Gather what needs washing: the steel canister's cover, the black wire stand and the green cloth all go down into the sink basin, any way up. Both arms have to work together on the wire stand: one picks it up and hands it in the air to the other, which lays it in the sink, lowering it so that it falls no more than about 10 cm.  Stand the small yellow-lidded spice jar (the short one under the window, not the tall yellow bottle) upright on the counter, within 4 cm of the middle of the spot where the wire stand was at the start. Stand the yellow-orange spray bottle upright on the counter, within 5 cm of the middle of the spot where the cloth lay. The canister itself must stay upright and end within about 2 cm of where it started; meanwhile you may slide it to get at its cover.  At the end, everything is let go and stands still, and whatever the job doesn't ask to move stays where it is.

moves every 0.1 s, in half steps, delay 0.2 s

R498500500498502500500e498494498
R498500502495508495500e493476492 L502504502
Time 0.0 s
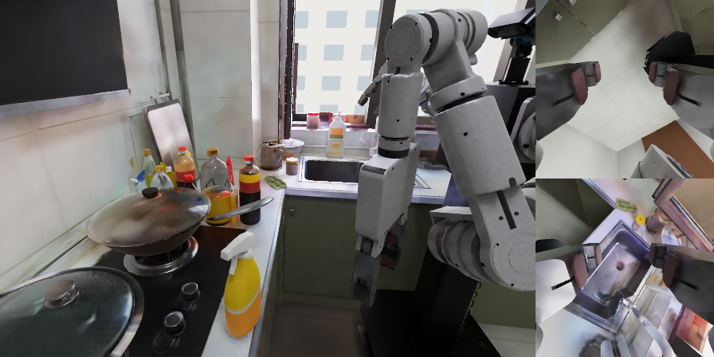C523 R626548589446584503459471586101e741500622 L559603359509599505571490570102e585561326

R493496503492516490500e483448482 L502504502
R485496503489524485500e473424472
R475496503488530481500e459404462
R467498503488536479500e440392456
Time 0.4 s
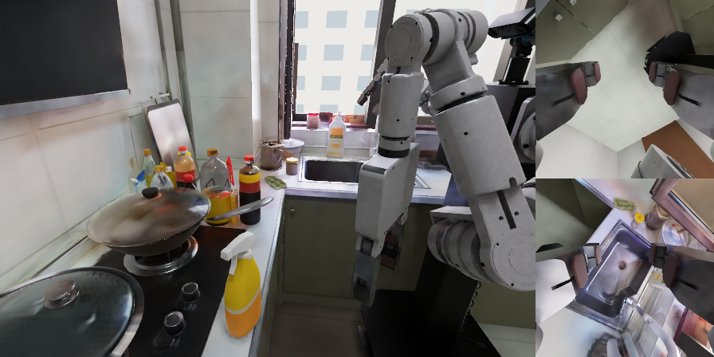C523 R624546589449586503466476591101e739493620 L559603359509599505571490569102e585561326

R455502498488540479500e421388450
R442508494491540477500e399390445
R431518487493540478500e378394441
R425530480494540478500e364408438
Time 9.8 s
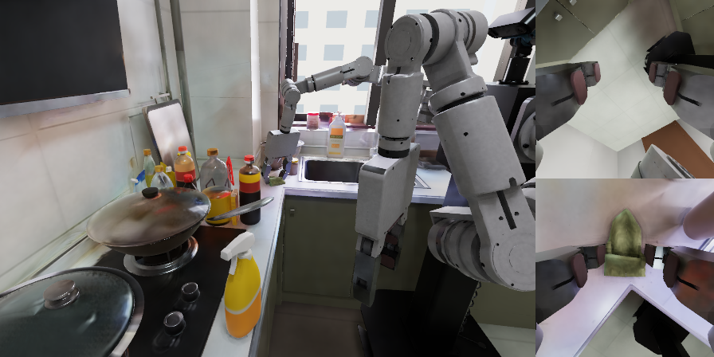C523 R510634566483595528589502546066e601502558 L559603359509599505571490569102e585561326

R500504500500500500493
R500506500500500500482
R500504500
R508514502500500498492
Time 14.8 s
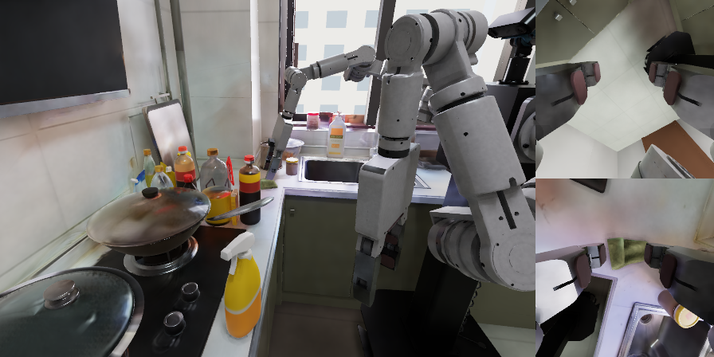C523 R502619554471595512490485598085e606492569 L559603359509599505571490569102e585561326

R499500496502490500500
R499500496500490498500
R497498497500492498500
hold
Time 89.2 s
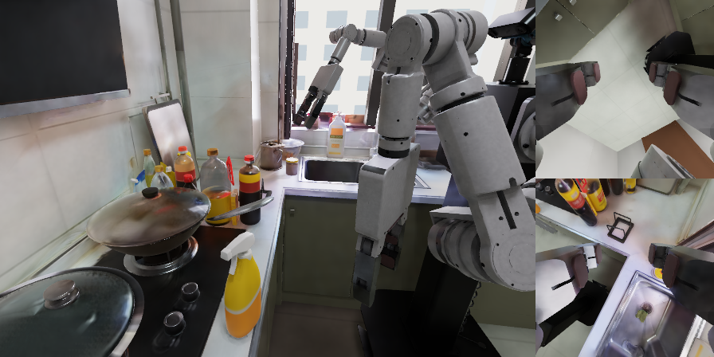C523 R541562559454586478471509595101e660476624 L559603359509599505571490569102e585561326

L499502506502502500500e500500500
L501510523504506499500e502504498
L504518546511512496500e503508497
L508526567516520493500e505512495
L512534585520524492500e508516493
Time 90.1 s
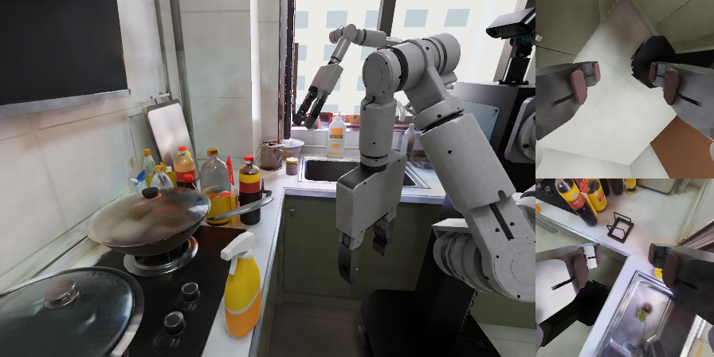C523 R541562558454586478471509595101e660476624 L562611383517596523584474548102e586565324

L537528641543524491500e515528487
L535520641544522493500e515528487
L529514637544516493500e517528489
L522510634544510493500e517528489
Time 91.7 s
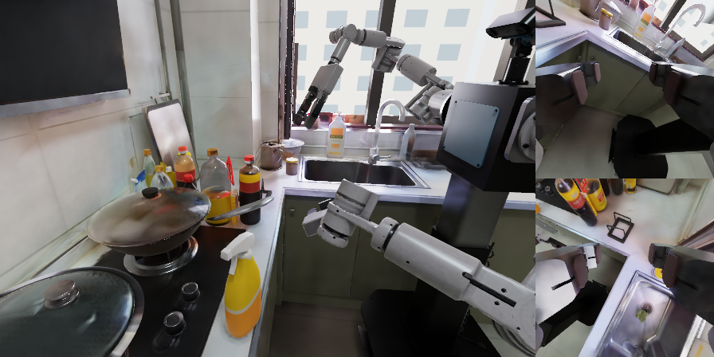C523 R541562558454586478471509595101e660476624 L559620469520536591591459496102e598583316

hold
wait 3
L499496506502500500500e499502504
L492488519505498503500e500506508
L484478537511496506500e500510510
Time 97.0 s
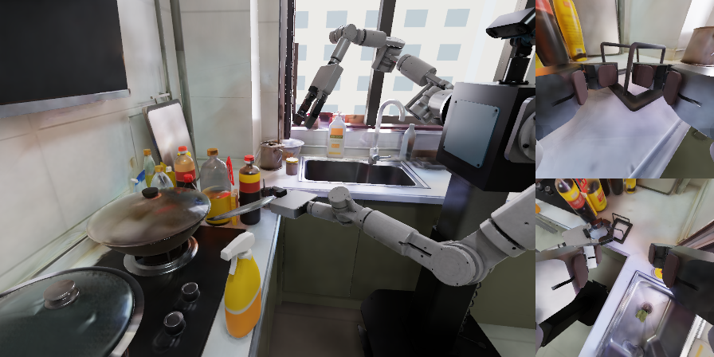C523 R541562558454586478471509595101e660476624 L489630517429515569569500572008e607603371

hold
hold
hold
L500458500
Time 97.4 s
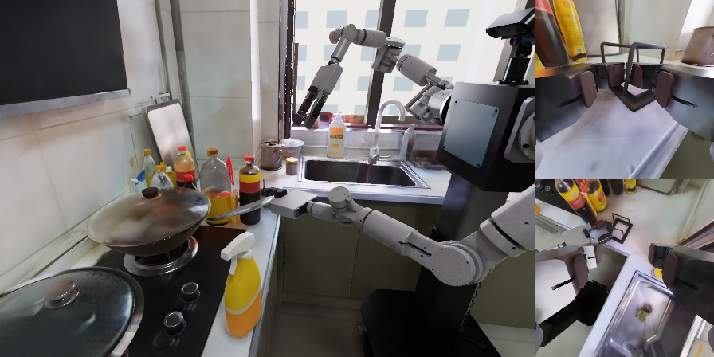C523 R541562558454586478471509595101e660476624 L489630517429515569569500572006e607603370

L500420500
L514398511
L525402518
L532402523
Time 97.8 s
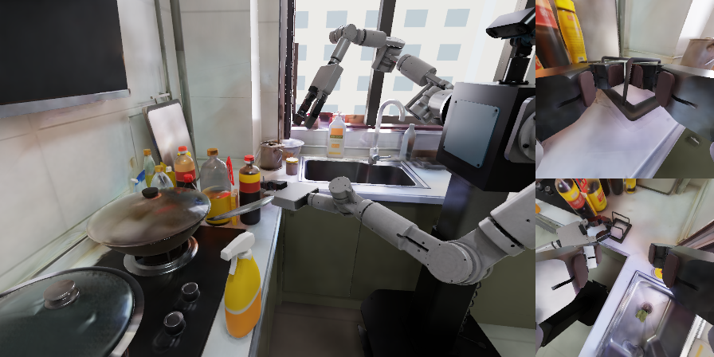C523 R541562558454586478471509595101e660476624 L489619517428515568569499572005e602599368

L534400524e482474508
L532400523e484476515
L532402523
L532400523
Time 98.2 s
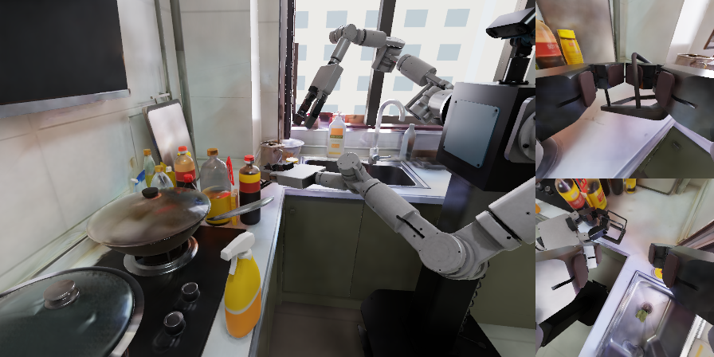C523 R541562558454586478471509595101e660476624 L496601521429515568569500572005e596592367

L534400524
L519438514
L505478505e504504509
L500500500e509512506
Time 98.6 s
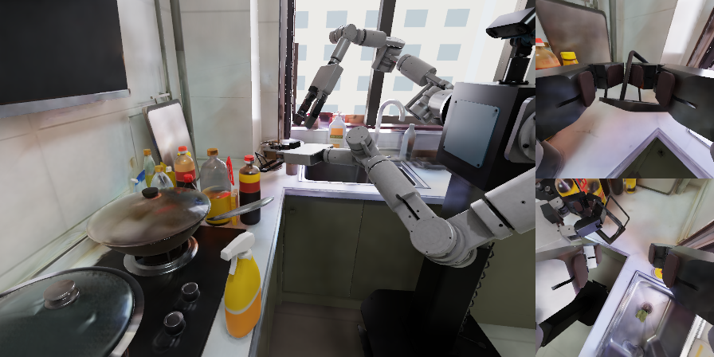C523 R541562558454586478471509595101e660476624 L502581526428514568569499572005e592586371

hold
hold
hold
hold
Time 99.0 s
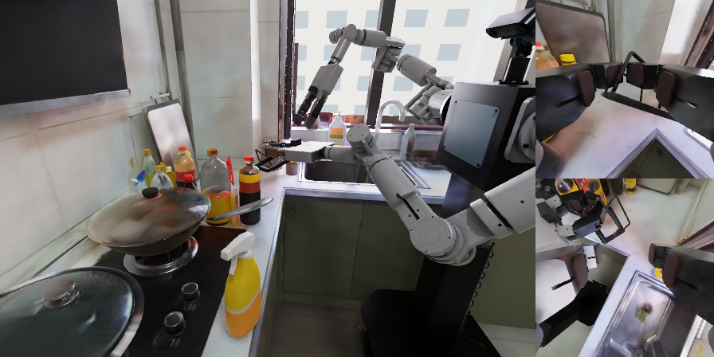C523 R541562558454586478471509595101e660476624 L502581526429515568569500572007e593586372

hold
L498494500502500502500e500502500
L492478498505502505500e498498491
L487460495510504508500e490492479
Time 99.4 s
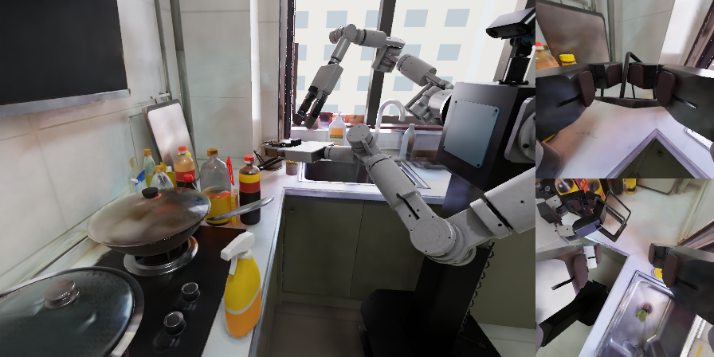C523 R541562558454586478471509595101e660476624 L502580526429514568569500572008e593586372

L482444490514506511500e484488468
L486432489515510514500e481482457
L493424486517514516500e479478448
L503422484515520518500e478474440
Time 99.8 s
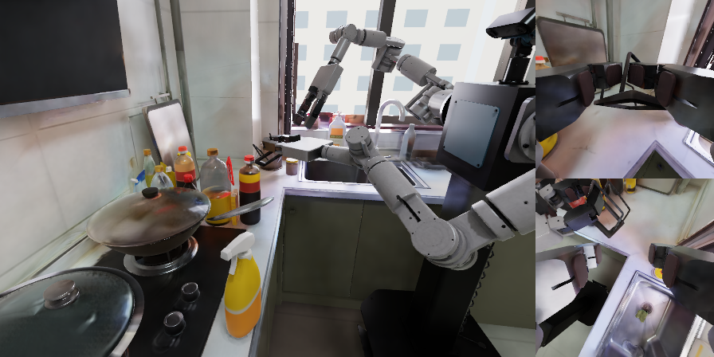C523 R541562558454586478471509595101e660476624 L500570526431503573573498569008e591584367

L516426481513524517500e478468434
L529438478511528515500e478464430
L544456475505532513500e481460426
L556478467499534512500e486456423
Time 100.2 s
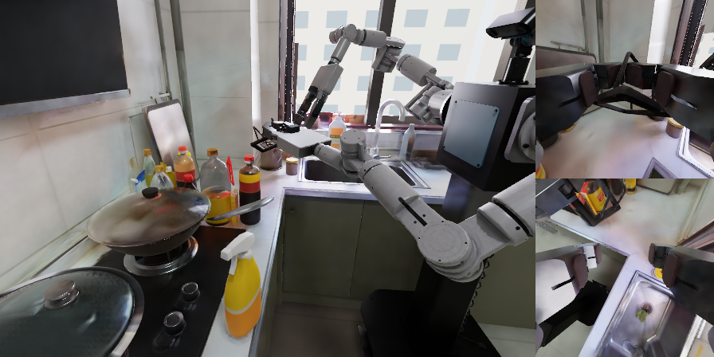C523 R541562558454586478471509595101e660476624 L503554523445487582583499556005e586578354

L562502460492534508500e490454424
L567526455487534503500e492450425
L565542445484532501500e497450428
L559556435480530496500e500454433
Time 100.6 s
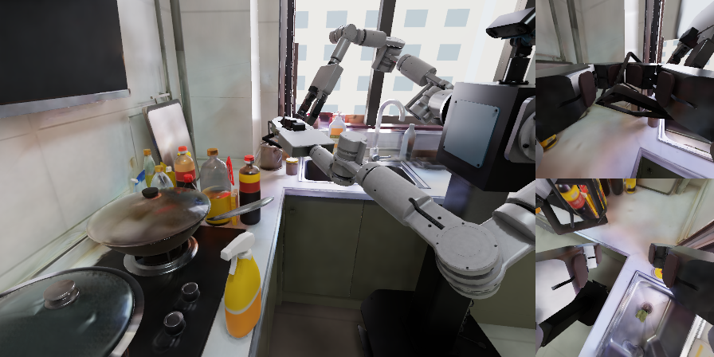C523 R541562558454586478471509595101e660476624 L517550516469485594595505532005e584570339

L554566432477526495500e503458437
L544568430475520494500e506460444
L536564430477516493500e508466453
L530556439481512494500e508472463
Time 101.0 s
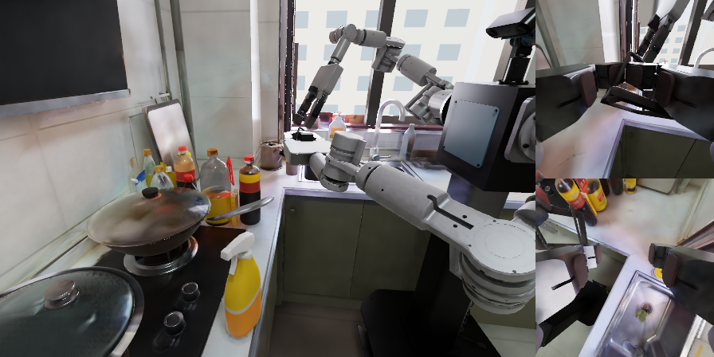C523 R541562558454586478471509595101e660476624 L531563503490501600599504510006e584561325

L518542453485508495500e506480473
L509524469491504496500e503488486
L503506488e501496494
hold
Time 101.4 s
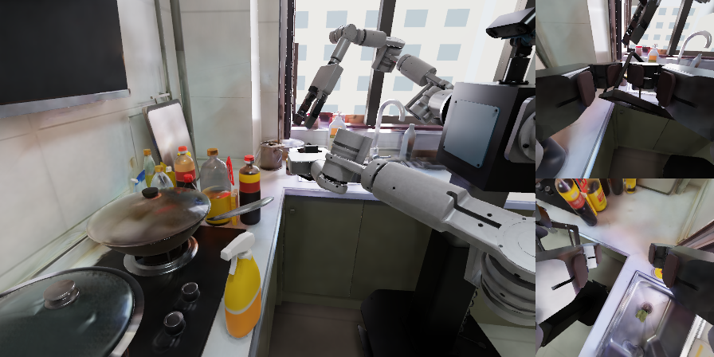C523 R541562558454586478471509595101e660476624 L537574492499514599600500501009e585555318

hold
hold
hold
hold
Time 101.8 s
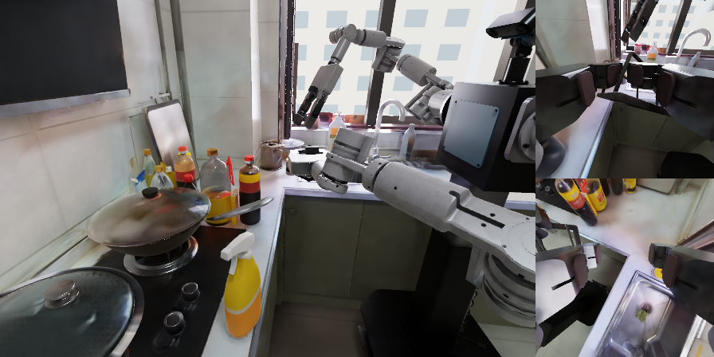C523 R541562558454586478471509595101e660476624 L537575491500515599600500500009e585555317

hold
hold
hold
hold
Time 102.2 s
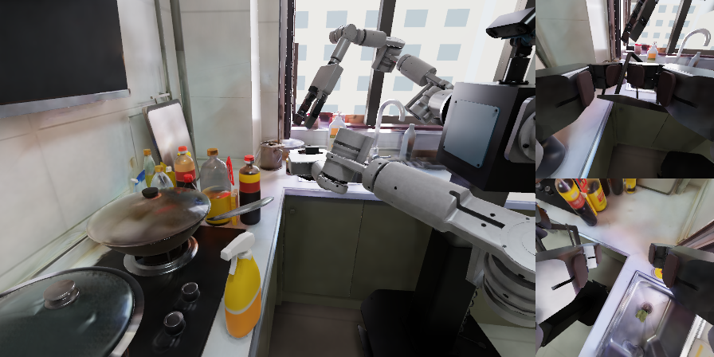C523 R541562558454586478471509595101e660476624 L537575491500515599600500500007e585555317

R503508488498496500500e498504502
R510524455491488494500e483512502
R518544416480480488500e464524504
R520554390472474486500e451536508
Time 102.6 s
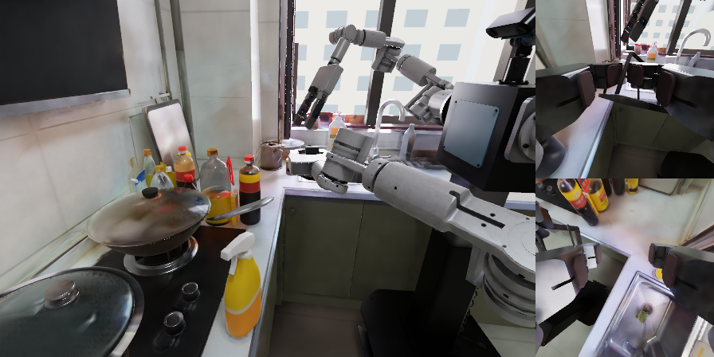C523 R541563556455586475469511594101e659477624 L537575491500515599600500500009e585555317

R516552381466472486500e445546508
R509544383463476490500e443552510
R499536400463482492500e449554509
R493526421466486495500e456550507
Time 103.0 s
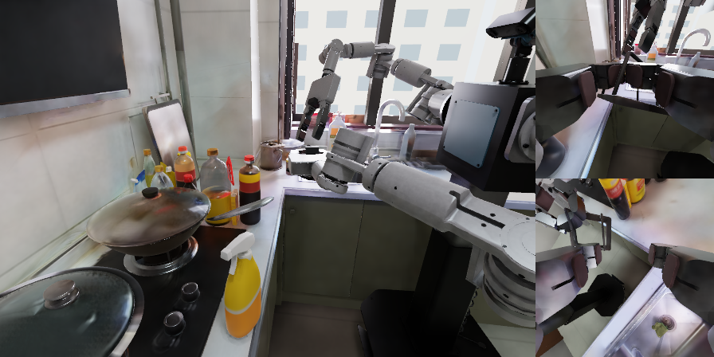C523 R544573532470581450453533582101e649484625 L537575491500515599600500500005e585555317

R487520448476492497500e464542504
R492512472486496497500e479526504
R496504489494500499500e492510500
hold
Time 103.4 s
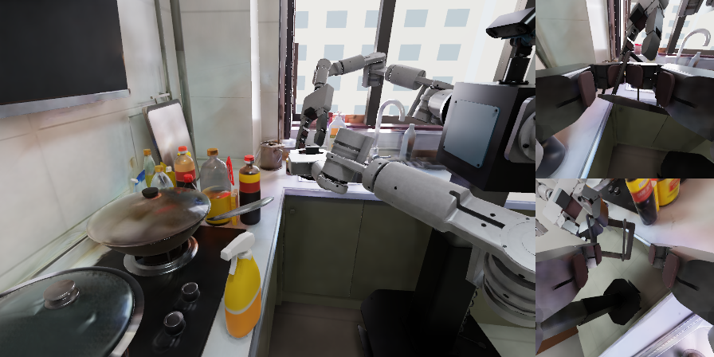C523 R543578517478569431447551568101e641493627 L537575491500515599600500500005e585555317

hold
hold
hold
hold
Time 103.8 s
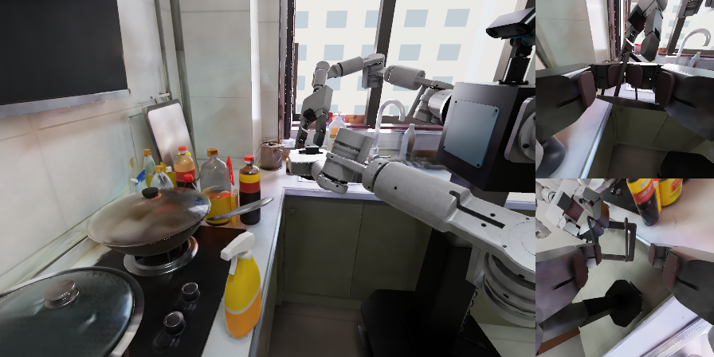C523 R542578516478568430447552567101e640495627 L537575491500515599600500500005e585555317

hold
hold
hold
hold
hold
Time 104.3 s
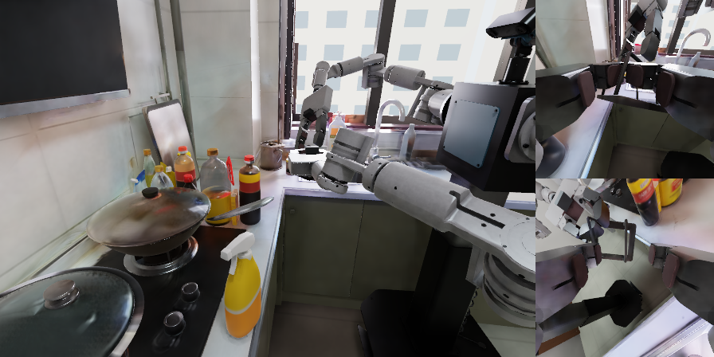C523 R542578516478568430447552567101e640495627 L537575491500516599600500500006e585555317

hold
hold
hold
hold
hold
